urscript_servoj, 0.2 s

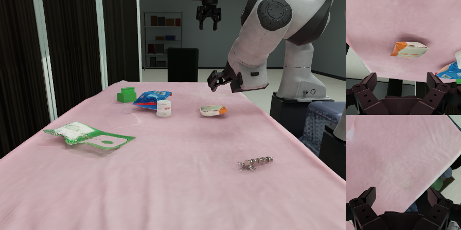R joints 4 -27 -17 -142 -9 116 -6, 394 -355 310, 0 -1 -100, -73 -68 0, 85. L joints 6 -3 -4 -160 -81 127 -79, 356 116 118, 14 -79 -60, 97 24 -9, 85. Camera 470 911 266, 7 -95 -30, -100 -8 0
servoj([0.0620, -0.4646, -0.2935, -2.4778, -0.1515, 2.0290, -0.0961]) # right
rq_move(0) # right
servoj([0.0993, -0.0448, -0.0627, -2.8012, -1.4126, 2.2095, -1.3762]) # left
rq_move(0) # left

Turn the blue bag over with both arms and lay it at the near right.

servoj([0.0737, -0.0291, -0.0872, -2.7820, -1.4762, 2.2593, -0.7581]) # left
rq_move(1) # left
